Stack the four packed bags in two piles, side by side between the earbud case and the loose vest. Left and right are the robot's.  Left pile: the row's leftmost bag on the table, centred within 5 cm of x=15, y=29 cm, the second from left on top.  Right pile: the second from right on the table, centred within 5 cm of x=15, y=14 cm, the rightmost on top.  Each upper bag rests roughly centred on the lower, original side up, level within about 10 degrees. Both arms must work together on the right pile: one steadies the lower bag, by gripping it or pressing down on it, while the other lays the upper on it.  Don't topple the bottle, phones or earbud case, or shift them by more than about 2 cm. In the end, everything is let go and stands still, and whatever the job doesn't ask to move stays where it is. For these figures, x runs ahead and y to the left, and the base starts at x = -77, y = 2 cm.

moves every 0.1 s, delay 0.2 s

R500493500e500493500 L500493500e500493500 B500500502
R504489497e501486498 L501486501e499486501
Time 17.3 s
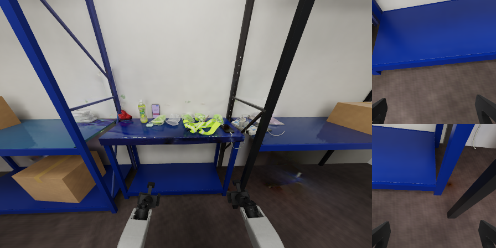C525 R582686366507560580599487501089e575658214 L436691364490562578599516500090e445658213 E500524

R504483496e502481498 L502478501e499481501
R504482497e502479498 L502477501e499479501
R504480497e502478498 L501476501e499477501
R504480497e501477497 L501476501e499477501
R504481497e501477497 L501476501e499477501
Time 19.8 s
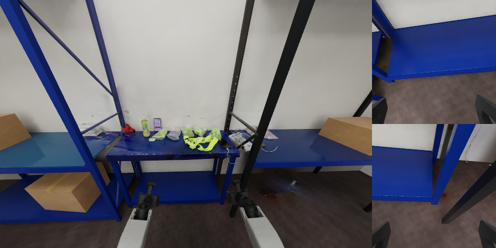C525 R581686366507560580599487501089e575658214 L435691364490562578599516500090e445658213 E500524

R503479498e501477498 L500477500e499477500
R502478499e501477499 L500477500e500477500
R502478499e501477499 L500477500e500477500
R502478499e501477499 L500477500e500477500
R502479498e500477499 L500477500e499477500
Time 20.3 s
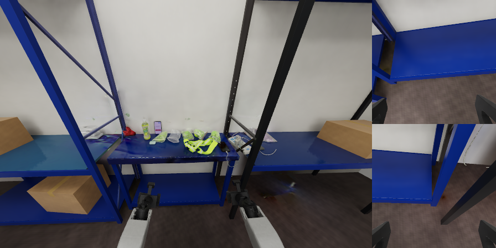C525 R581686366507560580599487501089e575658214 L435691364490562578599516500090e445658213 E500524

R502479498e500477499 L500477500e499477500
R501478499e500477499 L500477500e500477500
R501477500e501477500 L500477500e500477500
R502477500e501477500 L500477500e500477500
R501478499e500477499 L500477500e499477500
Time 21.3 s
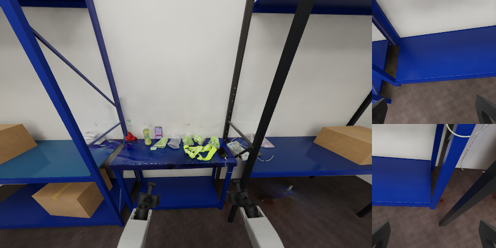C525 R581686366507560580599487501089e575658214 L435691364490562578599516500090e445658213 E500524

R501477499e500477500 L500477500e500477500
R501477499e500477500 L500477500e500477500
R501478500e500477500 L500477500e500477500
R501477500e501477500 L500477500e500477500
R501477500e501477500 L500477500e499477500
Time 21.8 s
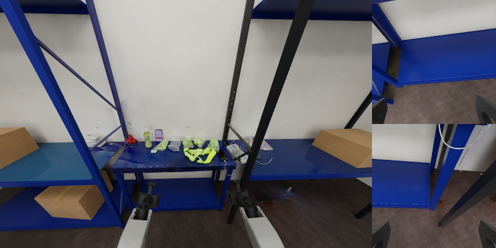C525 R581686366507560580599487501089e575658214 L436691364490562578599516500090e445658213 E500524

R501477500e500477500 L500477500e500477500
R500477500e500477500 L500478500e500477500
R500478500e500477500 L500477500e500477500
R501478499e500477500 L500477500e499477500
R501478500e500477500 L500477500e500477500
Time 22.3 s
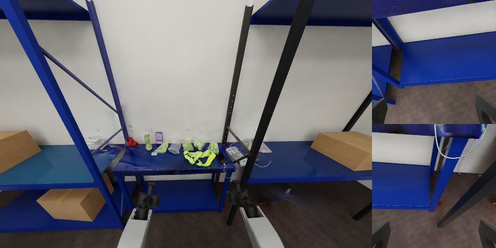C525 R581686366507560580599487501089e575658214 L436691364490562578599516500090e445658213 E500524

R501478500e500477500 L500478500e500477500
R501477500e500477500 L500477500e499477500
R501477499e500477499 L500477500e500477500
R501478499e501477499 L500477500e500477500
R501478500e501477500 L500477500e500477500
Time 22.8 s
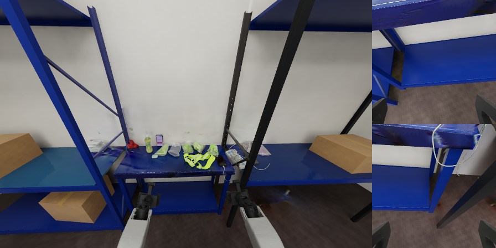C525 R581686366507560580599487501089e575658214 L436691364490562578599516500090e445658213 E500524

R500483500e500483500 L500484500e500483500
R500490500e500490500 L500491500e500490500
R501496500e500496500 L500496500e500496500
Re500498500 Le500498500
Re500498500 Le500498500
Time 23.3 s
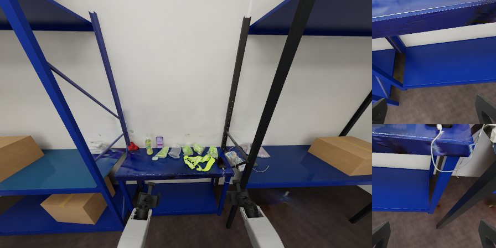C525 R581686366507560580599487501089e575658214 L436691364490562578599516500090e445658213 E500524

Re500498500 Le500498500
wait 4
R500492500e500492500 L500492500e500492500
R500485500e500485500 L500485500e500485500
R500480500e500479500 L500479500e500479500
R500478500e500477500 L499477500e500477500
R500477500e500477500 L500477500e500477500
R499477500e500477500 L500477500e500477500
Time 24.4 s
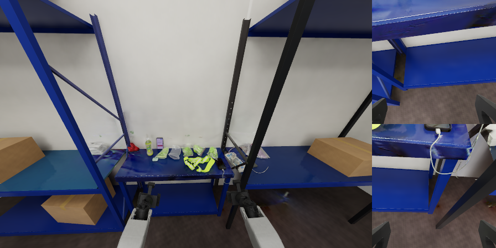C525 R582686365507560580599487501089e575658214 L436691364490562578599516500090e445658213 E500524

R499477500e500477500 L500477500e500477500
R499477500e500477500 L500477501e500477500
R500477500e500477500 L500477501e500477500
R499477500e500477500 L500477500e500477500
R500477500e500477500 L500477500e500477500
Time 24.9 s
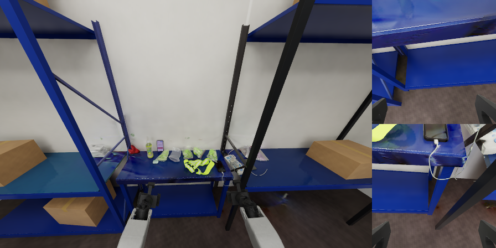C525 R582686365507560580599487501089e575658214 L436691364490562578599516500090e445658213 E500524

R500477500e500477500 L500477500e500477500
R499477500e500478500 L500477500e500477500
R500477500e500478500 L500477500e500477500
R499477500e500477500 L500477500e500477500
R500477501e500477500 L500477500e500477500
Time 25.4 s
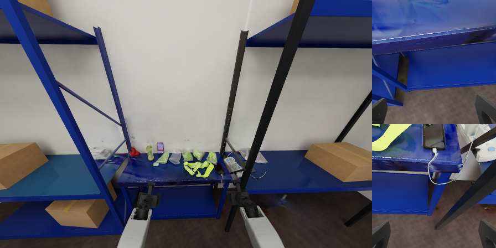C525 R582686365507560580599487501089e575658214 L436691364490562578599516500090e445658213 E500524

R499477500e500477500 L500477500e500477500
R499477500e500477500 L500477500e500477500
R500477500e500477500 L500477500e500477500
R500477500e500477500 L500477500e500477500
R500477500e500477500 L500477500e500477500
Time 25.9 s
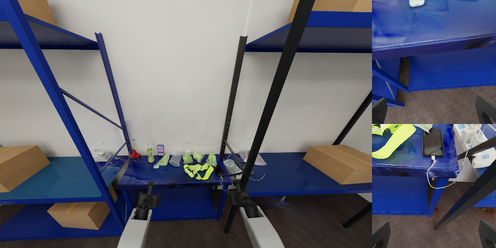C525 R582686365507560580599487501089e575658214 L436691364490562578599516500090e445658213 E500524

R500477500e500477500 L500477500e500477500
R500477500e500477500 L500477500e500477500
R500477500e500477500 L500477500e500477500
R500477500e500477500 L500477500e500477500
R500477500e500478500 L500477500e500477500
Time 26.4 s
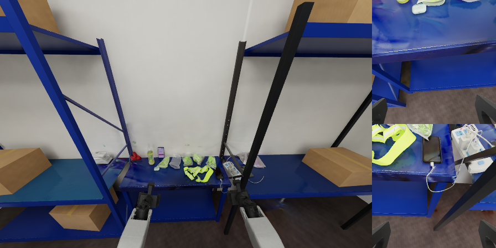C525 R582686365507560580599487501089e575658214 L436691364490562578599516500090e445658213 E500524

R500477500e500478500 L500477500e500478500
R500484500e500485500 L500484500e500485500
R500491501e500491500 L500491500e500491500
R500497500e500496500 L500497500e500496500
Re500498500 Le500498500
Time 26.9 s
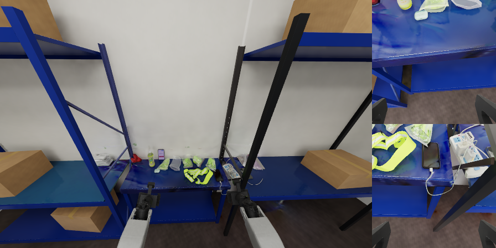C525 R582685366507560580599487501089e575658214 L436690364490562578599516500090e445658213 E500524

Re500498500 Le500498501
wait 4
R498503500499498500500 L501500498499501498500
R496506499499496500500 L503501496498501495500
R492517498496492501500 L506504490496503489500
R486525497494489501500 L508506485494504484500
R479535495491484501500 L512514478490507482500
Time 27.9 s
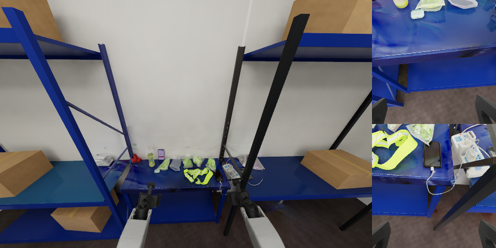C525 R582686365506560579599487502089e576658214 L437691364493563577599513499090e445658213 E500524

R475539495489481501500 L515520473488509481500
R473538497487480500500 L513525473488511488500
R475535499486481499500 L510531474488511495500
R479527501488484498500 L508536476489512504500
R484520502491488498500 L509535478492512507500e468491499
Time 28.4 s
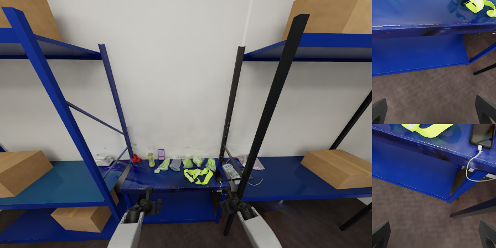C525 R566707361480575564593494536089e588656219 L445699353525573564597481484090e439657210 E500524

R491512502494492498500 L505526485495509508500e474492499
R495508502496495498500 L498516491497505506500
R499503501498498499500 L493505498499501504500
hold
hold
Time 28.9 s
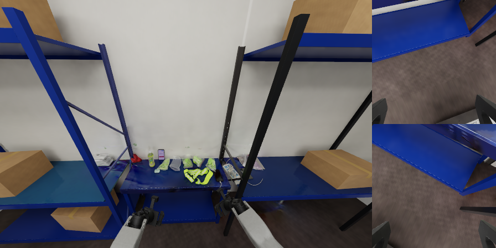C525 R559716361472582550585497552089e594653229 L449712345527582551595487471090e428655209 E500524

hold
B505501500
B510502500
B515502500
B518503500
B520504500
B520504500
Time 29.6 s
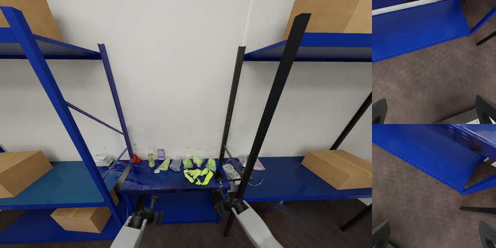C525 R559716361472582549585497552089e594653229 L449713345526582551595488471090e428655209 E500524

B520504500
B520504500
B520504500
B520504501
B520504501
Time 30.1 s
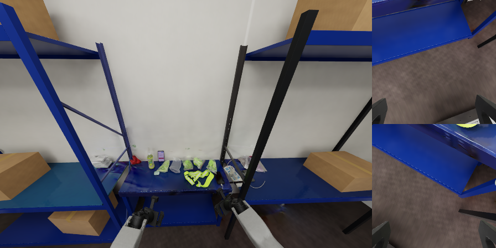C525 R559716361472582549585497552089e594653229 L449713345526582551595488471090e428655209 E500524

B520504500
B520504500
B520505500
B520505500
B520505501
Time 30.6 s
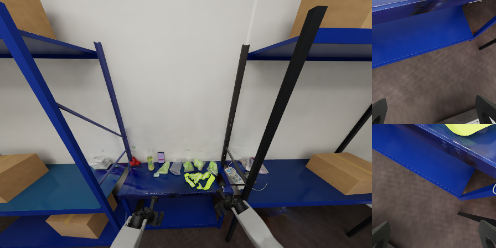C525 R559716361472582549585497552089e594653229 L449713345526582551595488471090e428655209 E500524

B520504501
B520504500
B520504500
B519504500
B519504501
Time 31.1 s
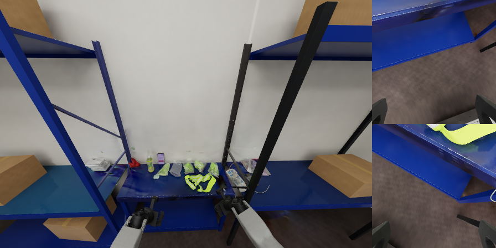C525 R559716361472582549585497552089e594653229 L449713345526582551595488471090e428655209 E500524

B519504501
B520504500
B520504500
B520505500
B520505500
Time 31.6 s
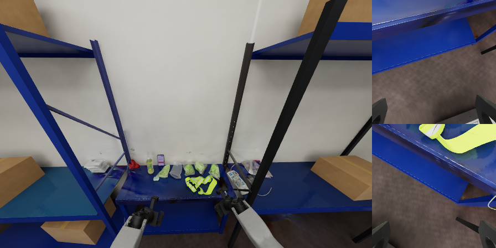C525 R559716361472582549585497552089e594653229 L449713345526582551595488471090e428655209 E500524

B520505500
B520504501
B520504501
B520504500
B520504500
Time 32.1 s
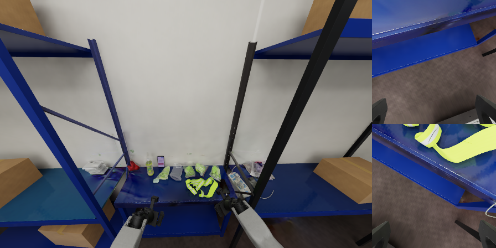C525 R559716361472582549585497552089e594653229 L449713345526582551595488471090e428655209 E500524

B520504501
B520504501
B520504500
B520504500
B520505500
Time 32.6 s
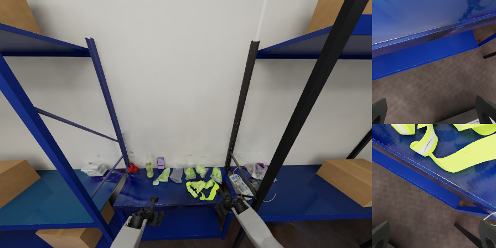C525 R559716361472582549585497552089e594653229 L449713345526582551595488471090e428655209 E500524

B520505500
B520505500
B520504501
B520504501
B520504500
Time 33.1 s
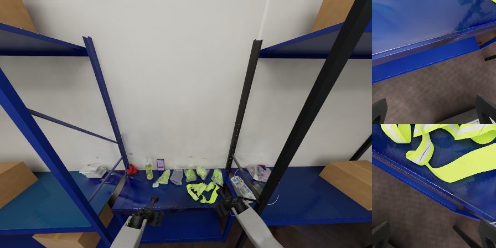C525 R559716361472582549585497552089e594653229 L449713345526582551595488471090e428655209 E500524

B520504500
B520504500
B520504500
B520504501
B520504501
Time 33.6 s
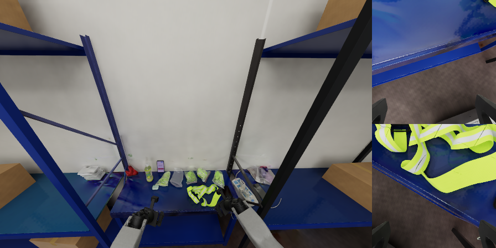C525 R559716361472582549585497552089e594653229 L449713345526582551595488471090e428655209 E500524

B520505500
B520505500
B520505501
B520504501
B520504500
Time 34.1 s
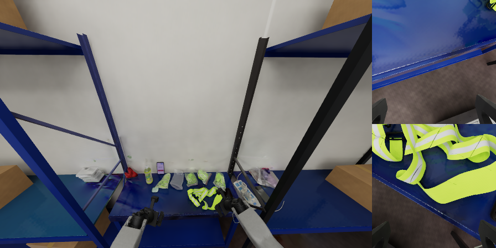C525 R559716361472583549585497552089e594653229 L449713345526582551595488471090e428655209 E500524

B520504500
B520504500
B520504500
B519504500
B519504501
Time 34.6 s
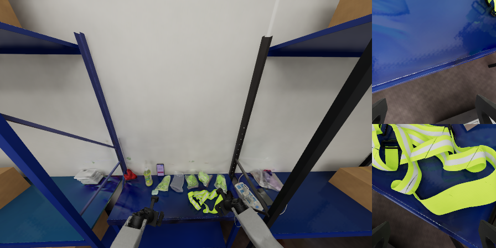C525 R559716361472583549585497552089e594653229 L449713345526582551595488471090e428655209 E500524

B519504500
B520505500
B520505501
B520505501
B520504500
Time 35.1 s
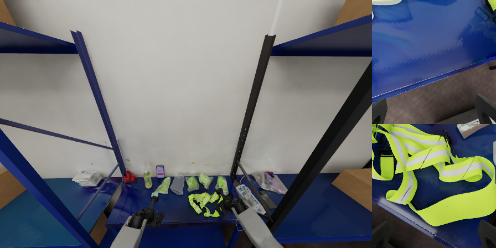C525 R559716361472583549585497552089e594653229 L449713345526582551595488471090e428655209 E500524

B520504500
B520504500
B520504500
B520504501
B520504501
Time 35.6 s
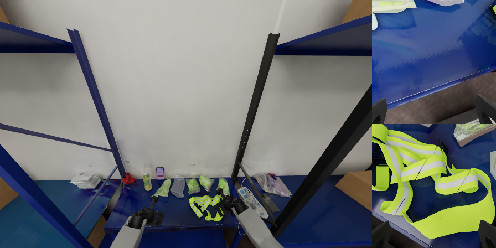C525 R559716361472583549585497552089e594653229 L449713345526582551595488471090e428655209 E500524

B520504500
B520504500
B520505500
B520505500
B520505501
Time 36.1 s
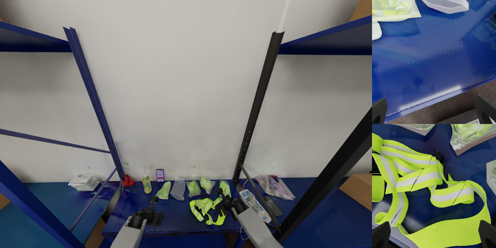C525 R559716361472583549585497552089e594653229 L449713345526582551595488471090e428655209 E500524

B520504501
B520504500
B520504500
B520504501
B520504500
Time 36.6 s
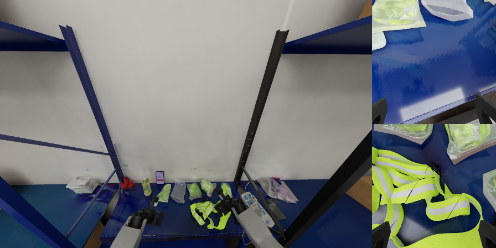C525 R559716361472583549585497552089e594653229 L449713345526582551595488471090e428655209 E500524

B520504500
B520504500
B520504501
B520505501
B520505500
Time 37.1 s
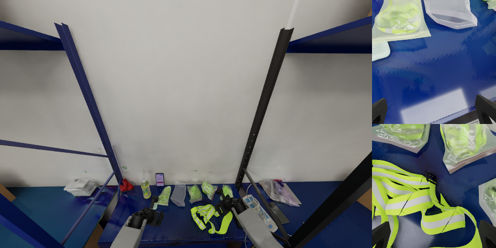C525 R559716361472583549585497552089e594653229 L449713345526582551595488471090e428655209 E500524

B520505500
B520504500
B520504500
B520504501
B520504501
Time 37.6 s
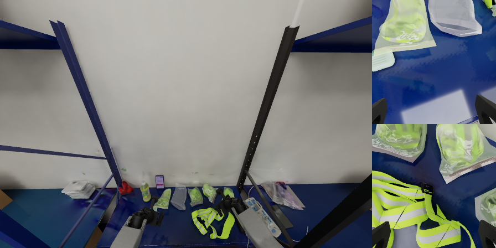C525 R559716361472583549585497552089e594653229 L449713345526582551595488471090e428655209 E500524

B520504500
B520504500
B520504500
B520504500
B520505501
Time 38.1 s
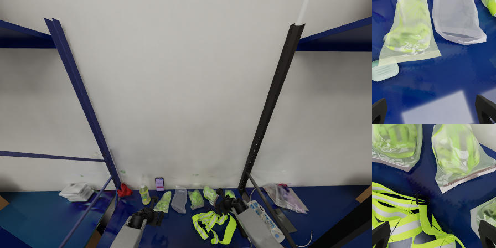C525 R559716361472583549585497552089e594653229 L449713345526582551595488471090e428655209 E500524

B520505501
B520505501
B520504500
B520504500
B520504500
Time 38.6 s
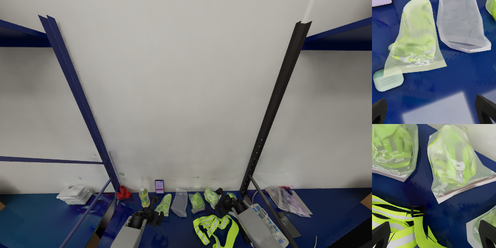C525 R559716361472583549585497552089e594653229 L449713345526582551595488471090e428655209 E500524

B520504500
B520504501
B520504501
B515504500
B510503500
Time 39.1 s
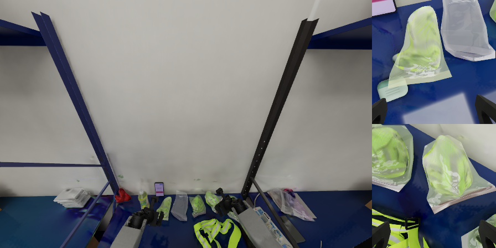C525 R559716361472583549585497552089e594653229 L449713345526582551595488471090e428655209 E500524

B505502500
hold
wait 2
R500502504499498500500 L501503504499501501500
R500505508498497499500 L501507508498502502500
R502511519496494498500 L503516519497505506500
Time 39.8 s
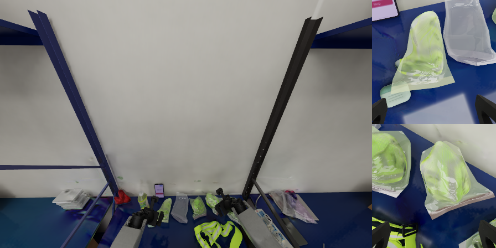C525 R558717361472583549585498553089e594653231 L449713345526582551595488471090e428655211 E500524

R503514529495491497500 L502521530496507508500
R505516536494490496500 L502524536495507509500
R507513539495491496500 L500521538495506509500
R505509532496493497500 L499513530497505507500
R503505524498495498500e492486534 L499507521498503505500
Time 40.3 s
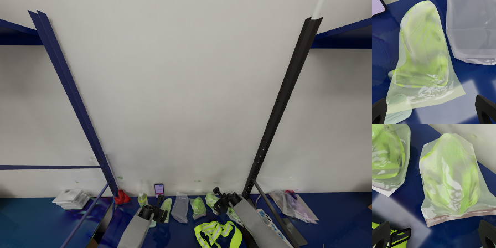C525 R558726366469588537578501562089e595649243 L452724351522588542593494463090e427654223 E500524

R497500513 L498501510
R495497505 L498501502
R496501497
R498502496
R498501498
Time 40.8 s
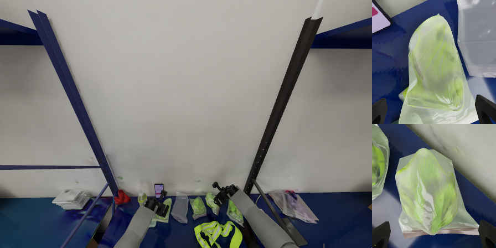C525 R561727378470590533574500567089e593644258 L452728361517591539591500459090e428652236 E500524

R498500499
hold
R498499500
hold
hold
